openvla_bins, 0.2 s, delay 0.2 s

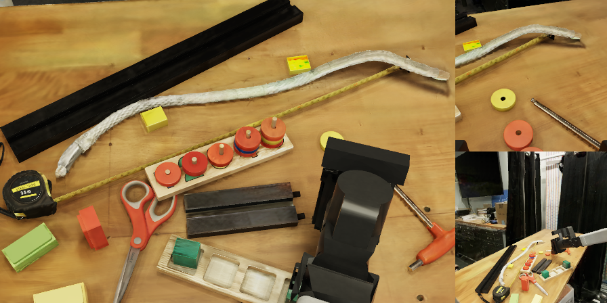R 165 64 832, 26 -50 83, 96 23 -17, 32. Camera 777, 0 -53 -85

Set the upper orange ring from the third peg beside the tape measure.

128 128 128 128 128 129 75
